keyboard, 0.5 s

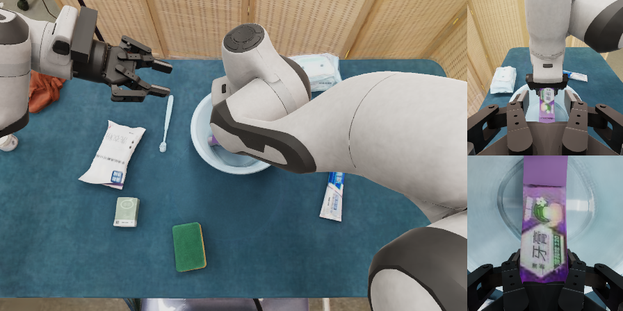R 67 729 366, 15 99 0, 0 0 100, 50. L -140 526 370, 90 43 -1, -1 -1 -100, 46. Camera 826, 0 93 37, 100 0 0

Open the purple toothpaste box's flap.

R> d28 r16 l11 x30
